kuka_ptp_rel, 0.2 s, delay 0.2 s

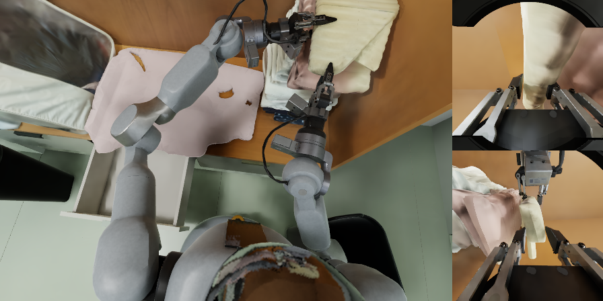R joints -55 80 4 134 -111 -29 -48, 529 -163 763, 98 -16 13, -13 2 99, 41. L joints -9 -73 29 -62 25 -43 8, 667 -165 779, 23 -97 6, 6 -4 -100, 38. Camera 111 51 1280, 30 4 -95, 13 -99 0

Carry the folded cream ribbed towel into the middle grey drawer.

R: PTP_REL {A1 4.36, A2 1.51, A3 -2.07, A4 0.49, A5 -3.36, A6 0.73, A7 -6.01}
R: GRIP(0.0)
L: PTP_REL {A1 -2.08, A2 1.84, A3 1.06, A4 -1.49, A5 -3.70, A6 0.60, A7 1.62}
L: GRIP(0.0)
